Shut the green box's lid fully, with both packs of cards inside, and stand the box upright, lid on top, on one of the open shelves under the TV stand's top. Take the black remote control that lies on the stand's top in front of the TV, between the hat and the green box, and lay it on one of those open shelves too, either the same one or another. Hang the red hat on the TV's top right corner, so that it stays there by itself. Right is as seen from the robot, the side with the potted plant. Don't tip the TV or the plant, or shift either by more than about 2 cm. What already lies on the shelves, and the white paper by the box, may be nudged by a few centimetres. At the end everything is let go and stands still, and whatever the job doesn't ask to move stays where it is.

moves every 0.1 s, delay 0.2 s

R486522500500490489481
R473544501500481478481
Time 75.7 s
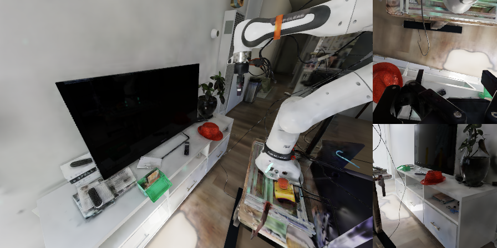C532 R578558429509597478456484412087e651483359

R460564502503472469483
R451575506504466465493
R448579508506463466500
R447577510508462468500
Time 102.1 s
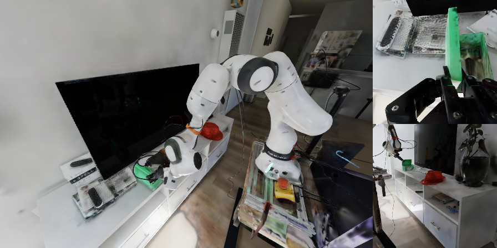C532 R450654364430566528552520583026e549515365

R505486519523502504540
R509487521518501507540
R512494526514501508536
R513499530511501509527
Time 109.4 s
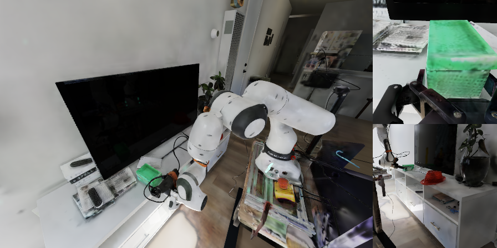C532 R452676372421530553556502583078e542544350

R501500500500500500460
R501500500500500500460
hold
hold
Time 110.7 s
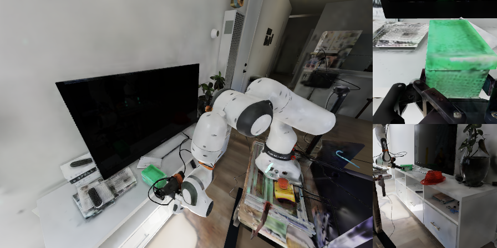C532 R466674367428532562567505574078e544539347

R587470495498533501490
R582482505497532499490
R578492512497531498490
R572506521497530496490
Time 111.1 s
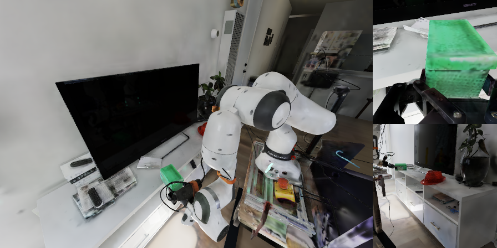C532 R492669361451535580587509549078e547533342

R570516527496530494490
R563532534496527492490
R558546539495525491490
R550558542494521492490
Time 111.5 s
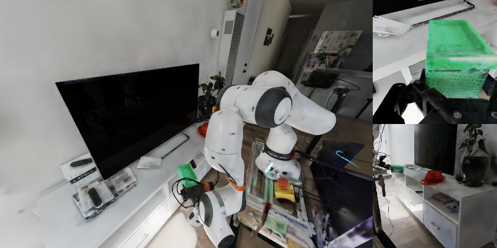C532 R511673367475540588597507525078e546535344

R543565543495517493490
R530568544497511495490
R519570545498505497490
R504565546501497500490
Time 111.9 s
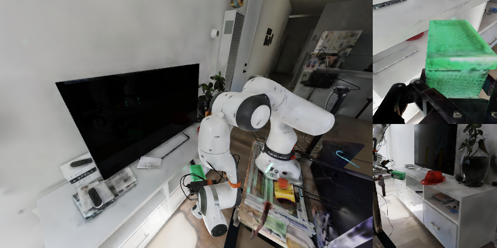C532 R525691381492547588600501508078e542544351

R495560548504491502490
R485549551507484503490
R478541552510479504490
R470529553513473505490
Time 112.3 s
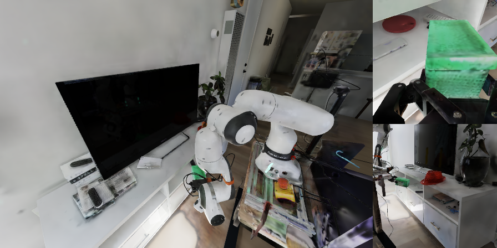C532 R527708396486545588599501516078e540560354

R464521553515469506490
R471513535512477505490
R480506517508487504490
R486501502505494503490
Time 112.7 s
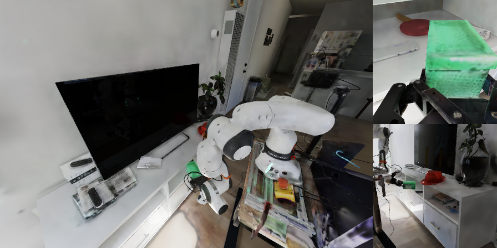C532 R521716411464537586592502539078e542572353

R488497496504497503490
R490494497504498502490
R493494500504499502490
R497496501503500501490
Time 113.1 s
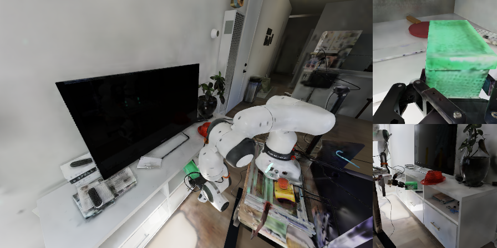C532 R518718414456533584589502546078e543577351

R500498502
R502500502
R502500501
hold
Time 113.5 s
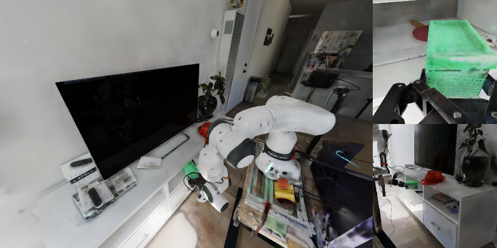C532 R516716414454530584588503547078e544577350

hold
hold
hold
hold
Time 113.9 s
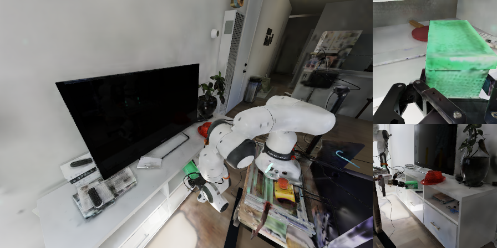C532 R516717414455530584588502547078e544578350

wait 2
R493502513
R485504526499499499490
R479506537
R475511544
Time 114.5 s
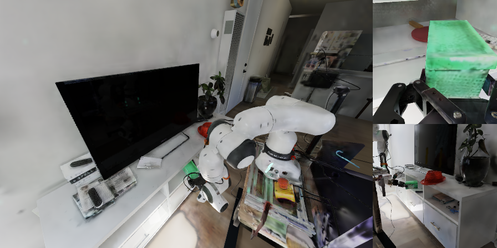C532 R515716415455529585589502546078e544578351

R476515544497499498490
R477518542496499498490e494511541
R481520536496499498490e495512541
R484522531496499498490
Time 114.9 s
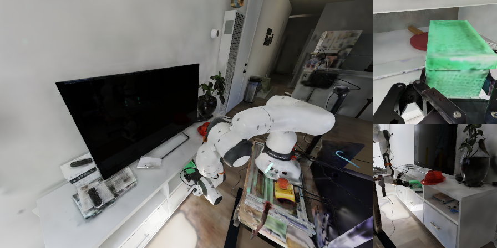C532 R509716426455528585588501547078e543580355

R487522524497499498490
R489523517497498498490
R492523510497498499490e503515524
R494523506497498499490e503515523
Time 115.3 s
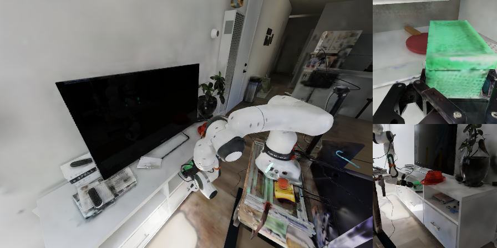C532 R505719435456528585589501546078e542583364

R497519504497498499490
R498513504
R497509502
R497506501
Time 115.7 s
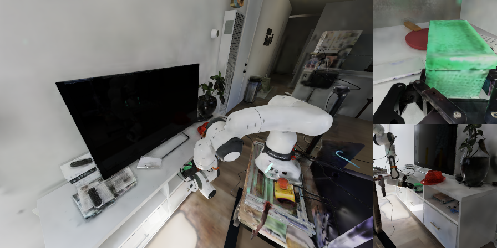C532 R504724437455530584588501547078e543586367

R497506501498499499514
R498505501498499499510
R499504502499500500510
R500503502
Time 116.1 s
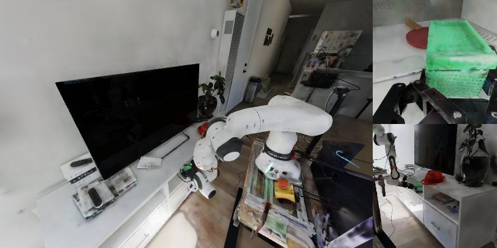C532 R503724436454530584588501548081e543587368

R501503500
R501503499
R501502498
R501501498
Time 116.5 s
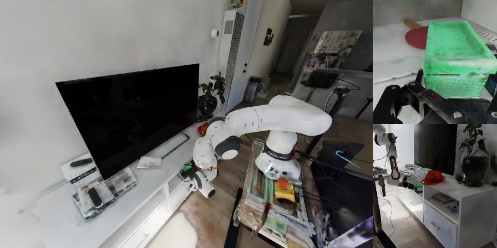C532 R503725438455531584588502547088e543587370

hold
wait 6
R508495485500499499500
R518491471501499498500
R531488462505495491500
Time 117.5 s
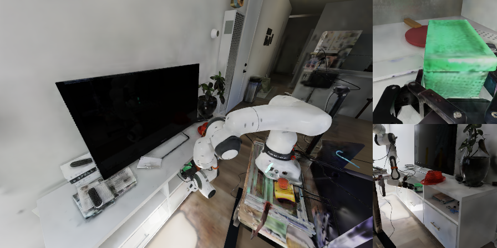C532 R503725437455531584588502547088e543587369

R541485458510493485500
R551479469515492478500
R556474480518493473500e496479476
R560465499519498472465e493474486
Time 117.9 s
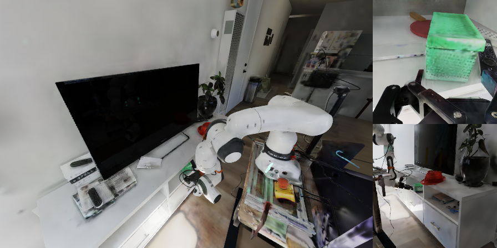C532 R512726426452530582583488554088e544586364

R562459513519504474465
R563450530518511477468
R564444539517516480477
R564441546516519482487
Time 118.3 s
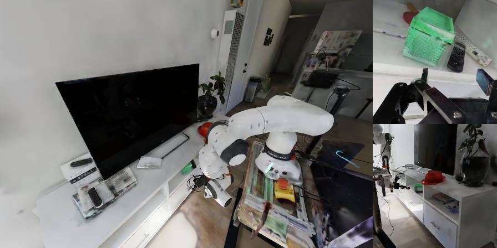C532 R527721426456526586576460551071e544585360

R563439552515521482500
R562438557515521482500
R561437558515522483500
R559437559515522482500e489468538
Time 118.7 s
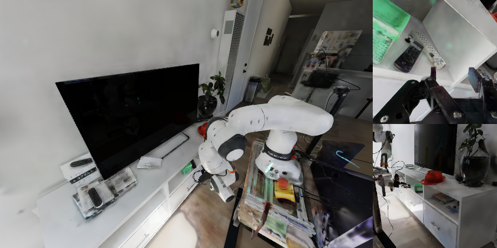C532 R544708438473516595572439531053e541580362

R558437558514521482500e491470540
R557438558514521482500
R556437558514522482500
R541452539510517488500
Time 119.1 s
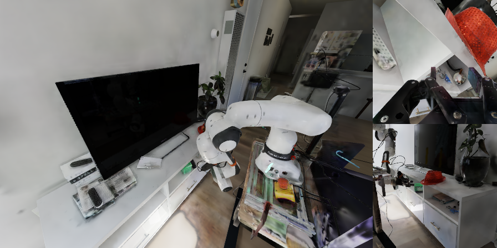C532 R560693456492503600563423507053e539575371

R525468520505511493500
R513480504502507497500
R508484497501505499500
R507485496501504500500
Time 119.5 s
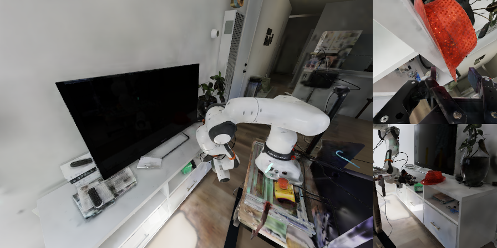C532 R570683470505493600553416492053e539572379

R507486496501504500500
R505488496500503500500
R502491497
R501495498
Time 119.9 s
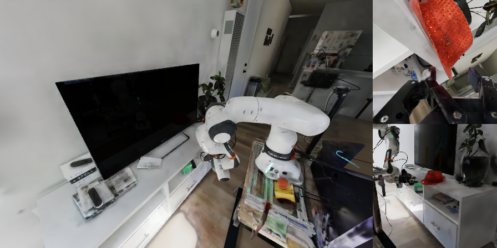C532 R572681469507493599552415490053e538571380

R500498499
hold
R500503500
R500503500
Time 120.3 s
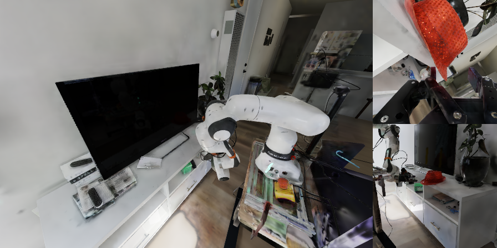C532 R572678469508493599552415489053e538568380

R500503500
R500503501
R501503501
R501503501
R501503501
R501503501
R500502501
R500502501
R500502501
R499501501
R499501501
R498501501
R499501502
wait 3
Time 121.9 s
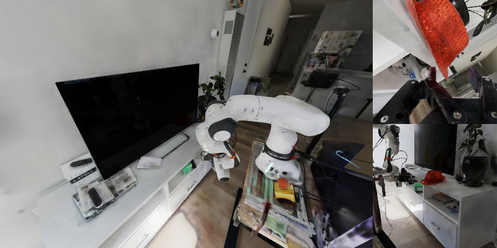C532 R572679468508493599552415490053e538569379

hold
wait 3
R500503507499501490500
R500507514498502480500
R500510520497502471500
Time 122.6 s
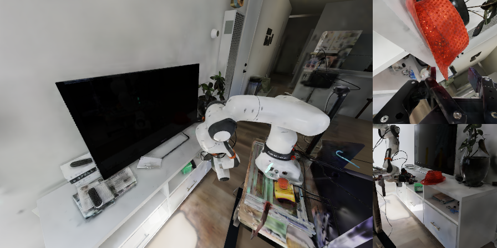C532 R572679469508493599551415490053e538570380

R500513524497502467500
R500514525496502468500
R500515526496502471500e505509529
R501512526497501479500e505506532
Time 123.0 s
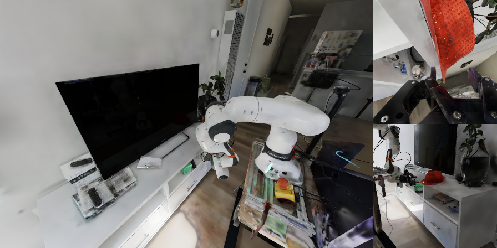C532 R572681474509492599524403490053e539572381

R502510526497501486500
R502505526498500492500
R501503525499500495500
R499503517498499496500
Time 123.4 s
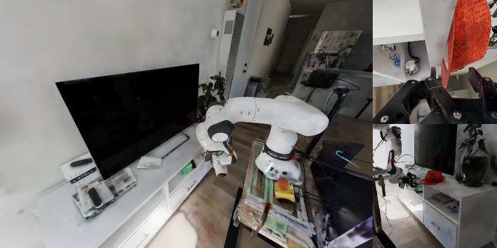C532 R573683481509493599508401492053e540574386

R499504510498499497500e503498518
R499505505498499497500e502497516
R499505503498499498500
R499504502498500498460
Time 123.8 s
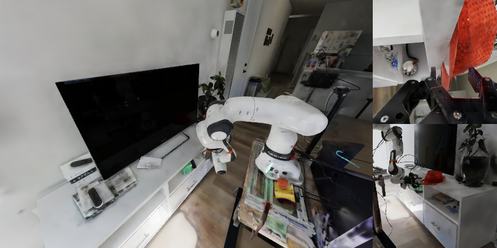C532 R573683485509492599507401492053e540574389

R498504501498500498460
R499502500499500498460
R499500500500500499460
R499498500500500500469
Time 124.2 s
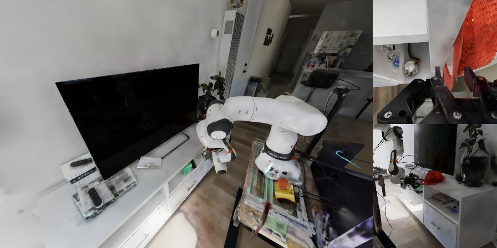C532 R573684486508494599505400493032e540574391

R499498499500500500478
R498497499500500500487
R499498498500500500493
R499498498500500500494
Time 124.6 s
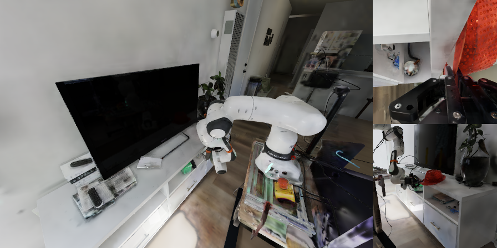C532 R573684486508493599505400493007e541574392

R500499499500500500494
R501499499
R502499499
R502499499
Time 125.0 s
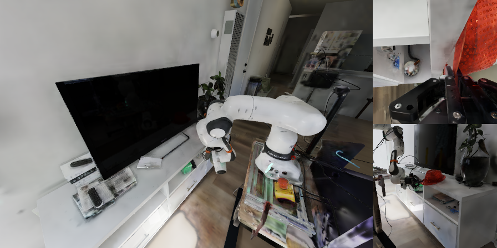C532 R573684486508493599505400493007e541574392

R502499499
R501499499
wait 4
R504484498501499502494
R507470496502498503494
R508452500507493509494
R505440505512488515494
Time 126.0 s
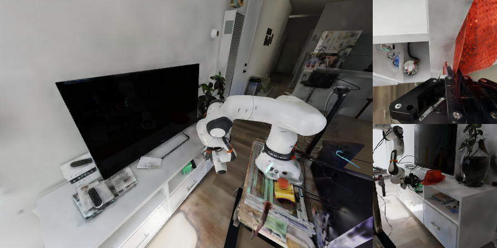C532 R574682485509493599505400492007e540572392

R502432512516482522494e496490488
R500429518519478526494e498499491
R499428522519476529494
R497429526517476529494
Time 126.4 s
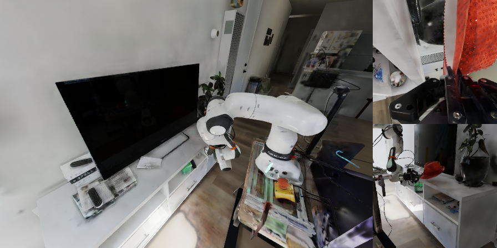C532 R576666487501481598521404481007e539568391

R493429529514474529494
R489430531512473529494
R487429533508472528494e501490508
R485429535506471527494e501484512
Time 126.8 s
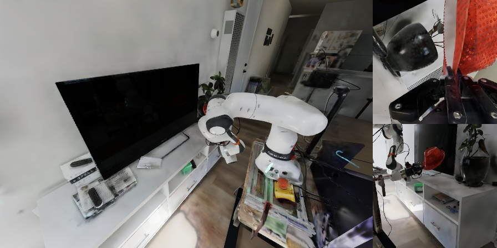C532 R577642495487460591556421474007e539567392

R484427538502470527494
R486426541499471527494
R486424544496470527494
R485423544495470527494
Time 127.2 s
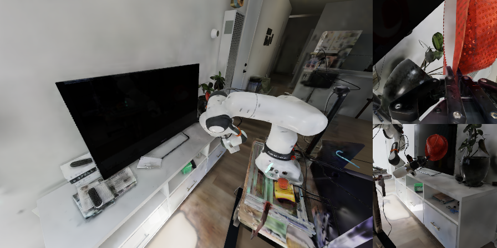C532 R573624505473451583577437488007e540564394

R485423544494469527494
R484424544494469527494
R483425545494470526494e511468529
R481426546494470525494e513468531
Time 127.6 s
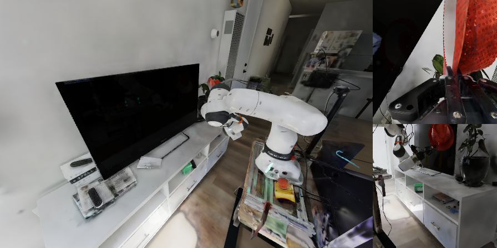C532 R569599519460446575590462520007e541556400

R478430549492472520494
R475434552491474514494
R470442554488477504494
R467449556486480497494
